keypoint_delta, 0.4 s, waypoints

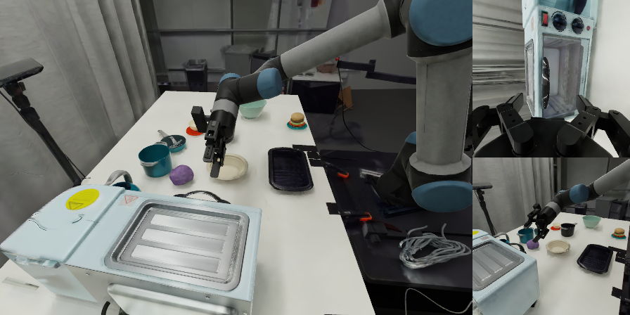R -63 356 427, -17 42 -89, 8 91 42, 85. Camera 564, 0 60 80, 100 0 0

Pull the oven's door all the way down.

R496486475503552507509531543
